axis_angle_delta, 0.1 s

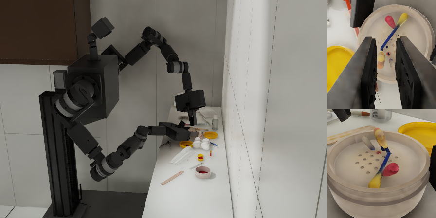R 486 9 25, 74 62 -26, 64 -77 0, 66. L 493 35 64, 19 -46 -87, -82 42 -40, 11. Camera 526 -1776 800, -10 93 -34, 99 10 0

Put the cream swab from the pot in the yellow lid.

right position: -0.1 0.1 0.2; rotation: -0.63 -0.15 0.76 0.2; gripper: 5.9
left position: 0.5 -0.5 -1.1; rotation: 0.33 -0.48 -0.82 0.3; gripper: 1.0
